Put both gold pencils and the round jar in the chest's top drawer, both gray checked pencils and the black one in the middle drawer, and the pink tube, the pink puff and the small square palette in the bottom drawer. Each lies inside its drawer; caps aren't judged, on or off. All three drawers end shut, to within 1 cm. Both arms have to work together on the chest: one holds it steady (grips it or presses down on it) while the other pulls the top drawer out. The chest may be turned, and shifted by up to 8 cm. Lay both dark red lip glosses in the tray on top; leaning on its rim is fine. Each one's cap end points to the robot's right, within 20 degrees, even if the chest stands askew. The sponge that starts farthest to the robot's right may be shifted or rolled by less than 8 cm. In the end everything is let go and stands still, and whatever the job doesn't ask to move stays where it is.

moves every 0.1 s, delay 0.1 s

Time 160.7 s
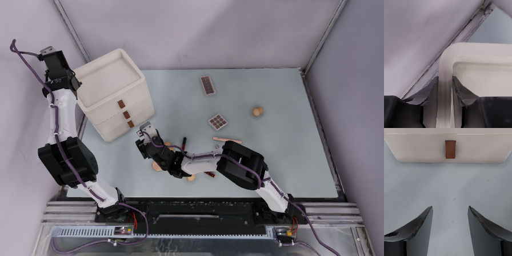C559 R447717370441527576579500562045 L376672411446552566577498564017

R486507516 L501498500500505501527
R478510525500501499500 L509506498496507499500
R474517533 L516510498495508498500
R478524532499501496500 L517511497494508497500
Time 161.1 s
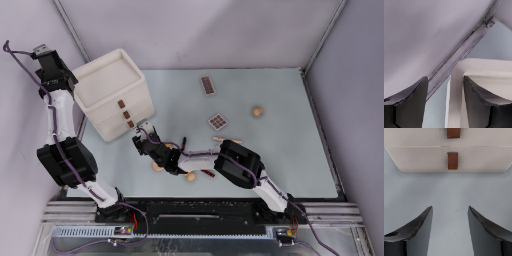C559 R440715376441524577579502561045 L371668412443546567575498566045

R482526527499500495500 L518512497494507497500
R485522521499499496500 L519513497494507497500
R486518517500499496500 L516513496494506497500
R488515514500499497500 L514514495494505497500
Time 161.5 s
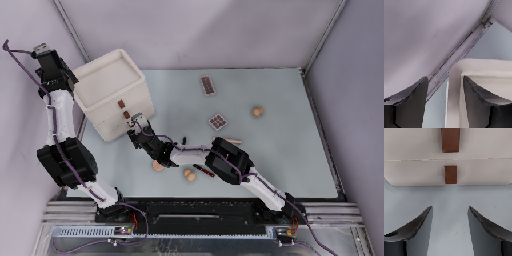C559 R435719383442526577580502560045 L372668412445546569577497563045

R490514512500499497500 L511515496494503497500
R493515511500499497500 L506513497495501498500
R495515510500499497500 L502509498497500499500
R495515510500499497500 L499504499
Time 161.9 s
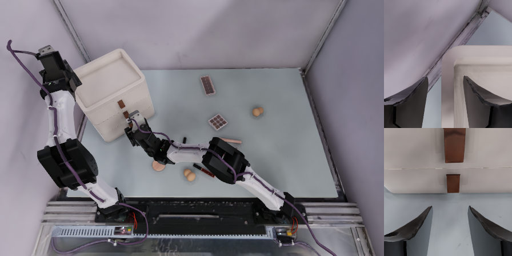C559 R432720386441526577580502560045 L375671411448550569579499561045

R495514510500499497500 L498502500
R494514510 L498500501
R496513508 L498499501
R498512505 L498499501
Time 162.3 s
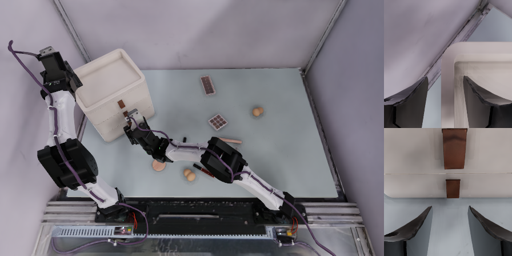C559 R431721388441526577580502560045 L375671411448551569579499561045

R500512503500499497500 L498499501
R500511503 L499499501
R499510503
R500510503
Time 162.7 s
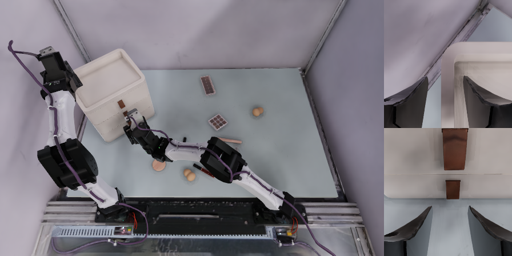C559 R431721389441526576579501561045 L375671411448551569579499561045

R500510503
R500508502
R500503501
hold
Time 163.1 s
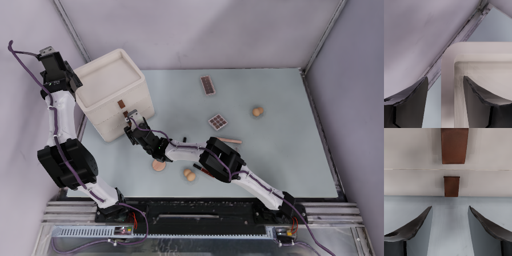C559 R431725389441528576579499561045 L375671411448551569579499561045

R499496500
R499496500
R499496499
R499497499
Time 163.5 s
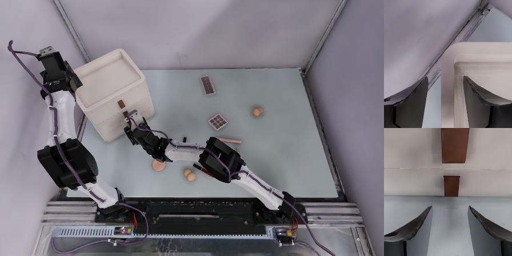C559 R431724389441528576579499561045 L375671411448551569579499561045

R500498499
R500498499
R500498499
R500498499
R497499503
R495500507
R492501511
R492507513
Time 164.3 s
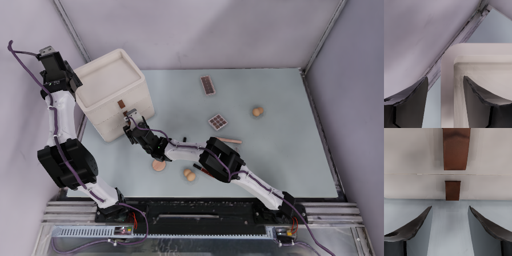C559 R429721390440525576579501561045 L375671411448551569579499561045

R495516512498501497500
R498521510498501496494
R498520508498501496494
R497517507498500496500
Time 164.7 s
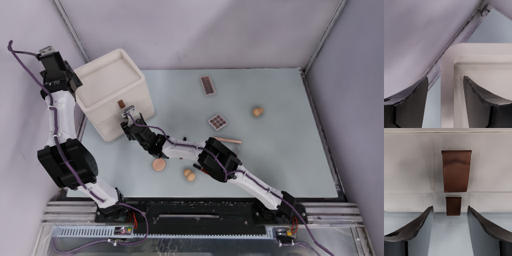C559 R427722394441525577580501561040 L375671411448551569579499561045

R498514506498500497500
R499512507498500497500
R500513506498500497500
R500513505
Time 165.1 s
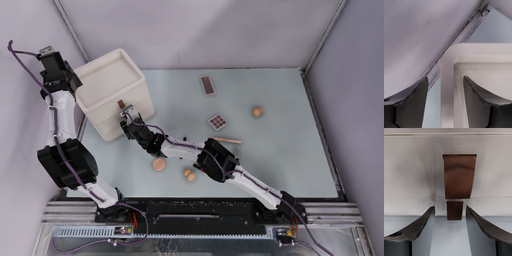C559 R425722395441525577580501561039 L375671411448551569579499561045

R502514503499500497500
R503515502499500497500
R502513501
R502513501
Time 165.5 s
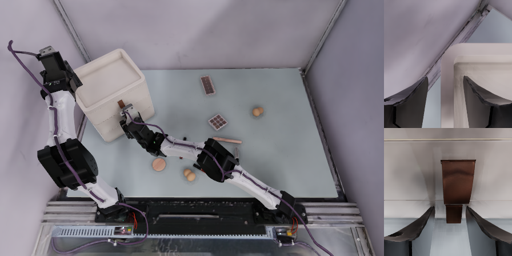C559 R425723396441525577580501561039 L375671411448551569579499561045

R502512501
R502509501
R501504501
hold
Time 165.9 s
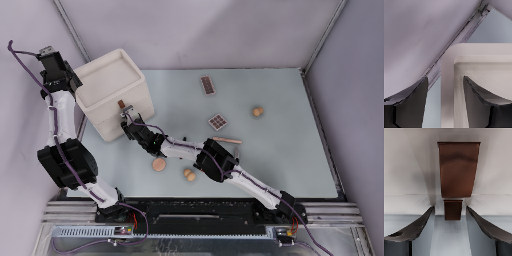C559 R426726396442527577580500561039 L375671411448551569579499561045

hold
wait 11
R500499500500500500494
R500500500500500500494
R500500500500500500488
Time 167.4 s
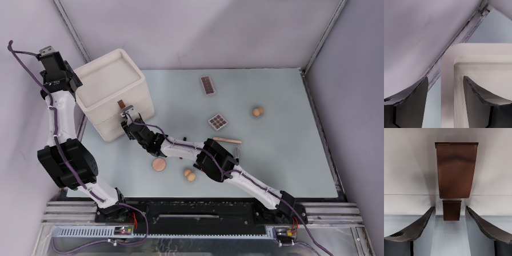C559 R426726396442527577580500561034 L375671411448551569579499561045

R500500500500500500488
R500500500500500500488
R500500500500500500488
R500500500500500500490
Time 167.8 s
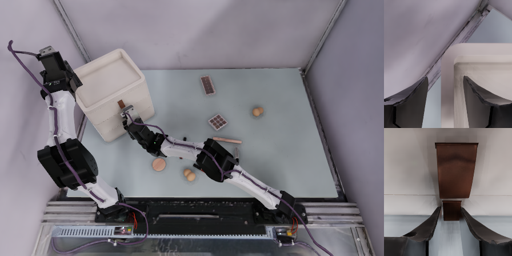C559 R426726397442527577580499561019 L375671411448551569579499561045

R499500499500500500493
R499500499500500500494
R500500499500500500494
R503500497500500501504
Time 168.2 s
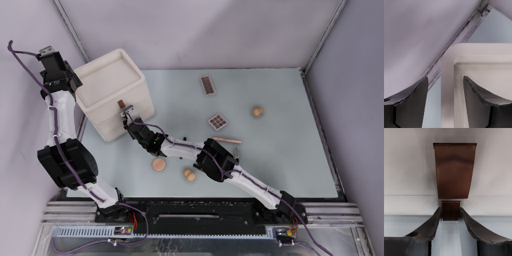C559 R426726397442528577580499561019 L375671411448551569579499561045

R506500493
R512500485498500499500
R520500477495501496500
R527501470488501490500
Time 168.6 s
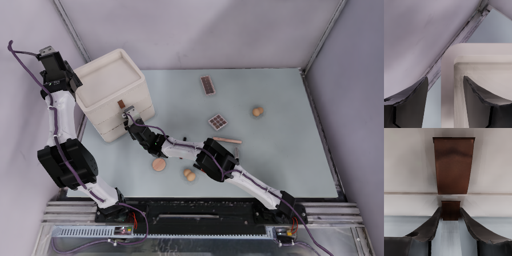C559 R427726395441527576579500561019 L375671411448551569579499561045

R530501466483501487500
R533502462481502485500
R537502457480502484500
R533502462483502487500
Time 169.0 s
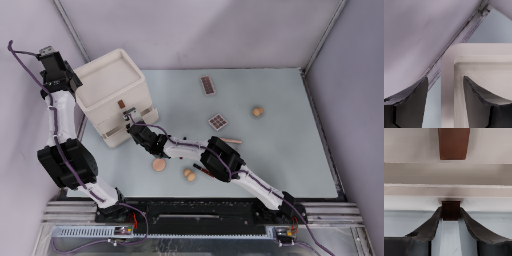C559 R434726386445543571579500561019 L375671411448551569579499561045

R535502460488502491500
R536502458493502494500
R538502456495502496500
R528501469497502498500
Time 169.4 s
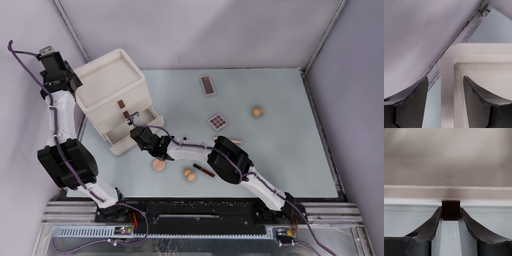C559 R442726375448553567579500561019 L375671411448551569579499561045

R523501475
R521500478
R523501475
R521501478
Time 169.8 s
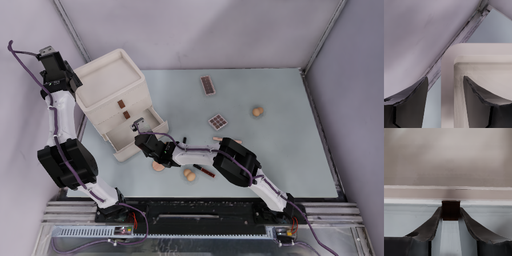C559 R446726369448553567579500561019 L375671411448551569579499561045

R518500481
R517500483
R515500485
R514500487
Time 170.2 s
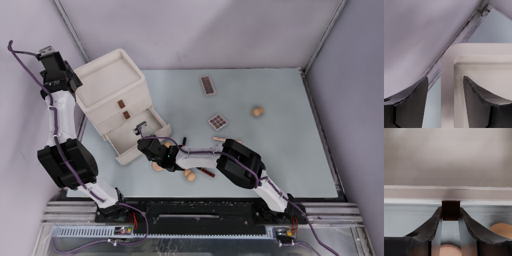C559 R449726366448553567579500561019 L375671411448551569579499561045

R512500490
R511500491
R511500490
R511500490
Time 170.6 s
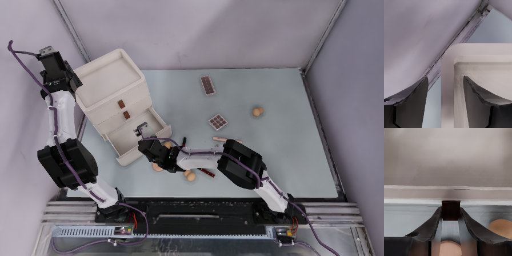C559 R449726365448553567579500561019 L375671411448551569579499561045

R510500492
R507500496499502499527
R505499499499502499527
R506495497500501499522
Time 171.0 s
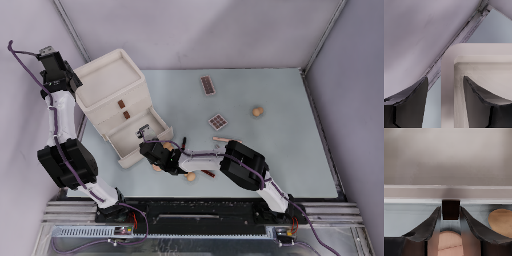C559 R452727363450555567580500560044 L375671411448551569579499561045

R506490495
R504488496
R500488499
R498491502
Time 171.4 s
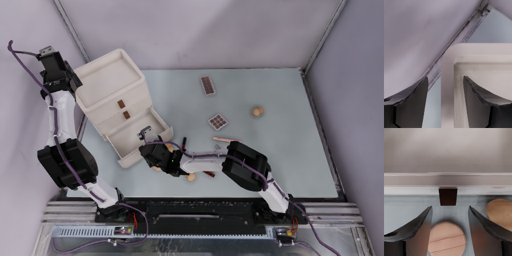C559 R453726361450556567580500560046 L375671411448551569579499561045

R499494503
R499495503
R499495503
R499495503
R499496503
R499496503
R499496503
R499496503
R499496502
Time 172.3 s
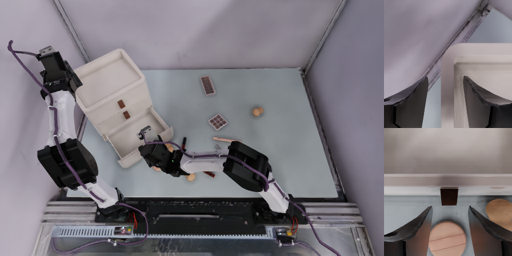C559 R453725361450555567580499560046 L375671411448551569579499561045

R498497501
R498498501
R498498501
R499499501
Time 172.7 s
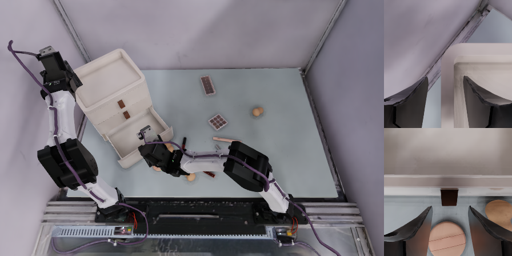C559 R453725361450555567580499560046 L375671411448551569579499561045

hold
hold
hold
hold
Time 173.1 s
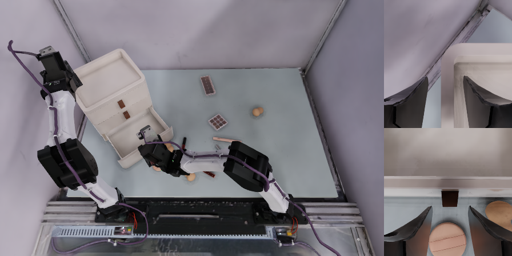C559 R453724361450554567580499560046 L375671411448551569579499561045

R502498497
R504496494
R508495488497501498520
R512497485495502497520
R513500481494502495515
R512506480494501494500
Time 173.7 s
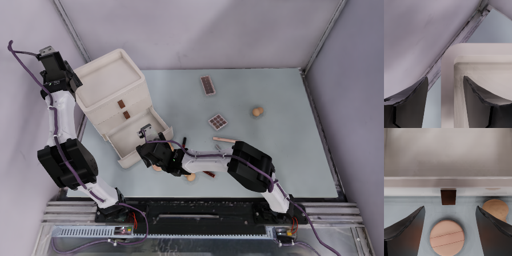C559 R454720360450554567580501560065 L375671411448551569579499561045

R512511481493501493512
R512514484493501493512
R513514486493502493509
R511512486493502494500
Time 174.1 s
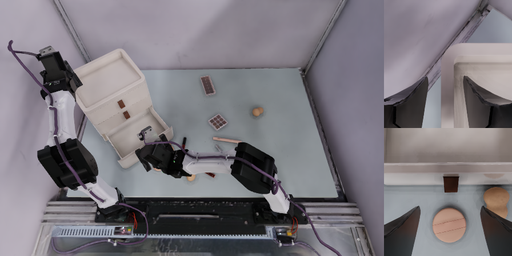C559 R457722356453559565581499559077 L375671411448551569579499561045

R510510485493501494500
R507507487494501496500
R505504489495501497500
R502502491496500498500
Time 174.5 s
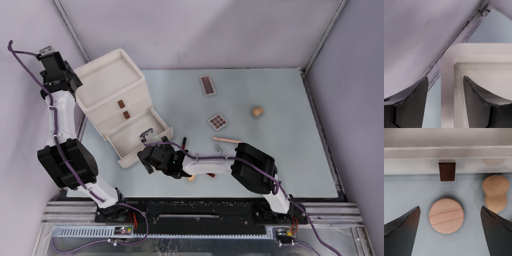C559 R459724354456563564581498558077 L375671411448551569579499561045

R501501492496500499500
R499500493497500499500
R498499493
R498498494
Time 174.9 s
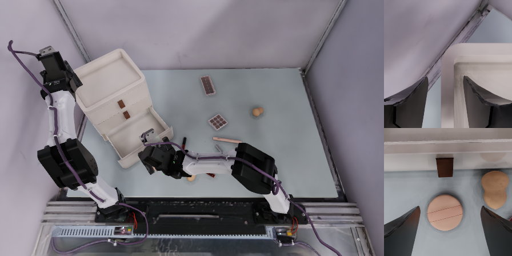C559 R460725353458565563582498557077 L375671411448551569579499561045

R496497496
R497497498
R498498499
hold
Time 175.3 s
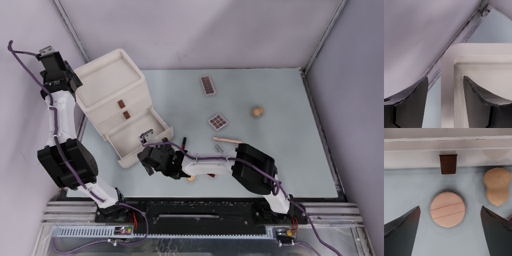C559 R459724352457566562582499557077 L375671411448551569579499561045

hold
hold
hold
R499509500
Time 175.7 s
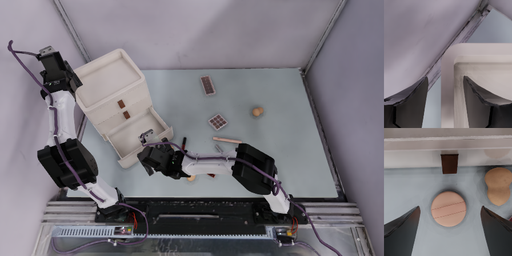C559 R459724352457566562582499558077 L375671411448551569579499561045

R499517500
R499522500
R500524500
R502530499
R505536498499500497500
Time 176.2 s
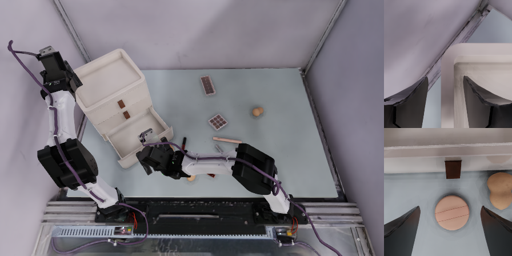C559 R457722353454563563582502558077 L375671411448551569579499561045

R507540498499500496500
R507543498499500495500
R507542498498500495500
R508543498498500494500
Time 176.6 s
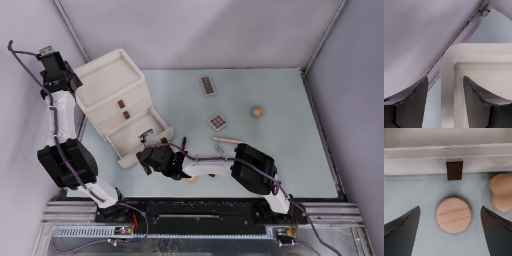C559 R457724353453562563582503558077 L375671411448551569579499561045

R509544497498500494500
R509542497498500494500
R509541497498500494500
R509538497498500494500
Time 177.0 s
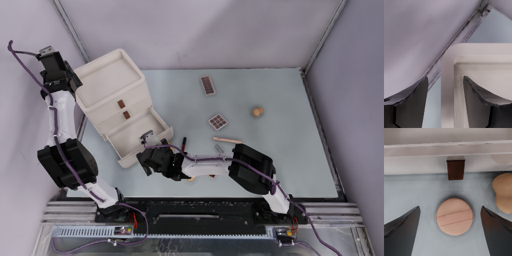C559 R457726353453562563581503558077 L375671411448551569579499561045

R510536497499500494500
R510536497499500494500
R510536497498500494500
R509532498498500494500
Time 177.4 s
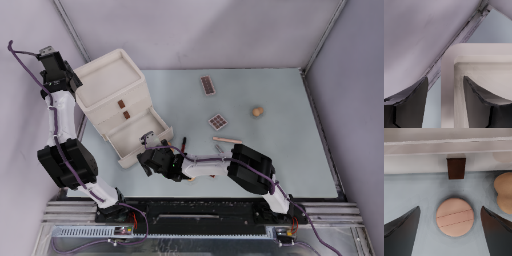C559 R457730352454563562581502558077 L375671411448551569579499561045

R506520499499500496500
R502505500
hold
hold
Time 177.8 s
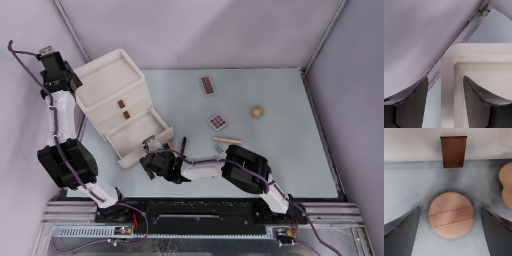C559 R459735352456565562581500558077 L375671411448551569579499561045

R502501500
R502501500
R502501500
R502501500
R502501500
R502501500
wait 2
R502501500500500499494
R502501500500500499494
R501495500500500499488
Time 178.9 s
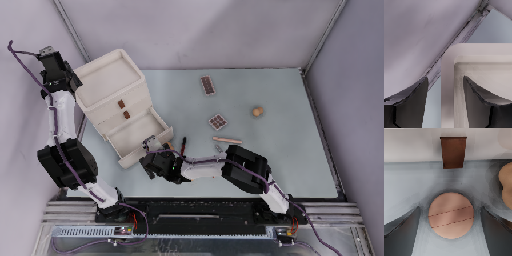C559 R459735352456565562582500558073 L375671411448551569579499561045

R501489499499500499488
R500478499499499500488
R500467499499499500488
R502455497498498500488
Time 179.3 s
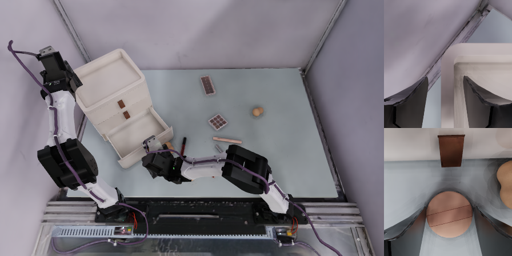C559 R460735352457566561581499558057 L375671411448551569579499561045

R502442495497497502488
R496429501500497507488
R490419507502498512488
R487429511504499513494
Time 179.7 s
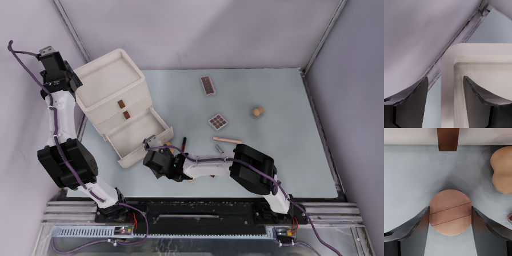C559 R463727349458571557580499561051 L375671411448551569579499561045

R481436525505500513494
R475443536506500514494
R468448545505499514504
R465456549505499514500
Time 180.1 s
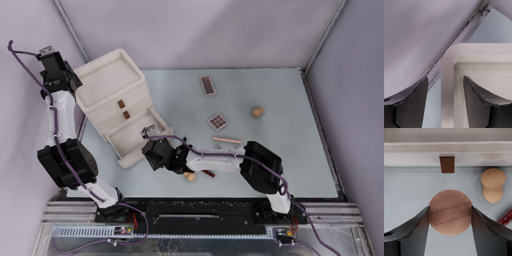C559 R459715356452565558580506560051 L375671411448551569579499561045

R464469547504498512500
R471480533503497508500
R470480532503497509500
R468475536504497510500
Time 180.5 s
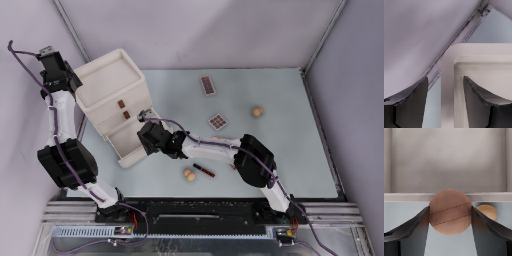C559 R453714367449563558580510560051 L375671411448551569579499561045

R466471540504497511500
R468473544504497511500
R472477543503497510500
R474478538502497509500
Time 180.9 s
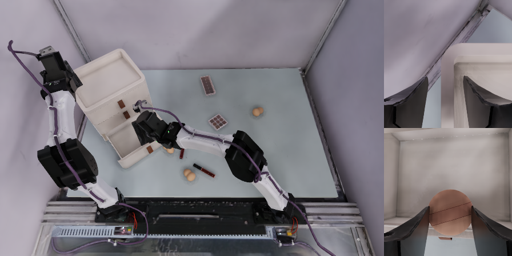C559 R445711379443559557578517560051 L375671411448551569579499561045

R476477534502496509500
R480476529502496509500
R482475527502496509500
R486480521501497509500
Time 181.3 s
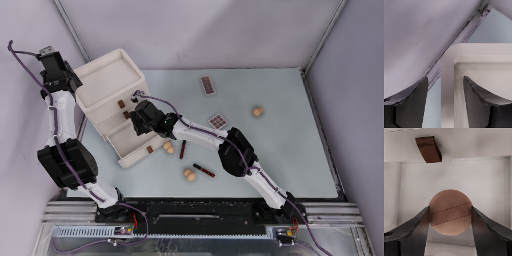C559 R440711388439557555576522562051 L375671411448551569579499561045

R489487516500497508500
R493503510500498506500
R492514507501498506500
R492511506503499506500
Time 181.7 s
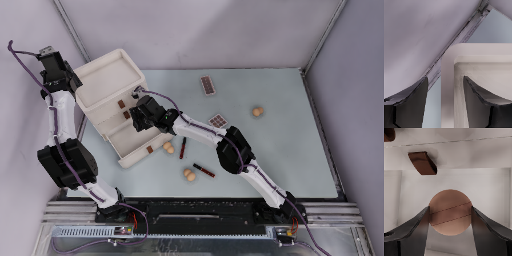C559 R439713390436557552574525563051 L375671411448551569579499561045

R492516506503500506500
R491511509504500506500
R489507510505500507500
R490502510505500507500
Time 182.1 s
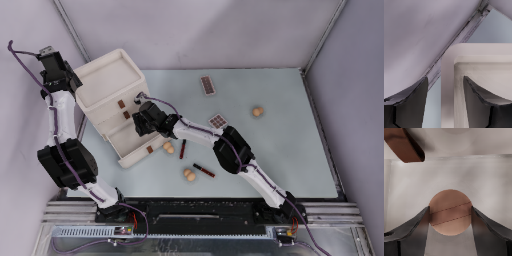C559 R440722390436558551574526563051 L375671411448551569579499561045

R491502509504501507500
R491500509504501507500
R491498509504501507500
R492499509504501506500
